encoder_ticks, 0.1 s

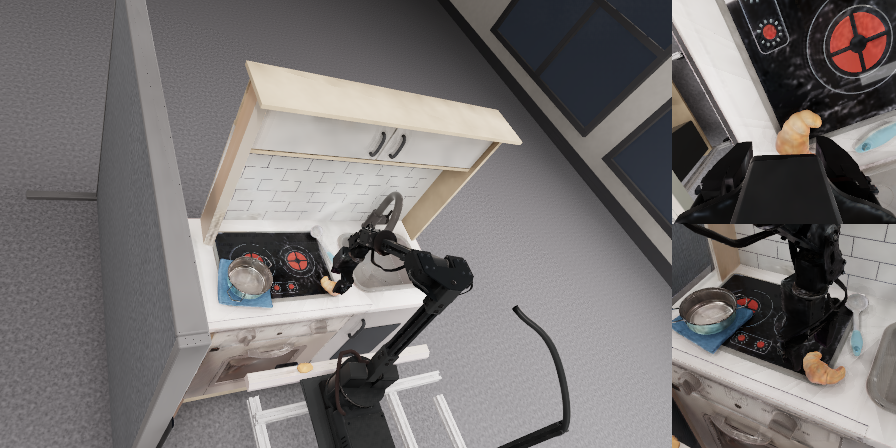R joints -10 6 36 2 51 -82, 247 -50 64, -1 0 -100, 94 -33 -1, 49. Camera -220 491 847, 54 -50 -67, -29 -86 42
1934,2112,2462,2072,2624,1114,49

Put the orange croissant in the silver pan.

1918,2119,2463,2078,2616,1095,50
